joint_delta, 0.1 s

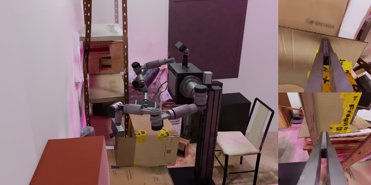R joints -19 68 -16 -109 5 13 58, 292 39 185, 14 92 -36, 99 -11 10, 0. L joints 3 67 6 -61 89 -76 128, 515 277 103, 9 -6 -99, 24 -97 8, 0. Camera 527 1773 1033, -10 -93 -34, -99 11 0

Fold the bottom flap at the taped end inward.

R522525489522514478506500
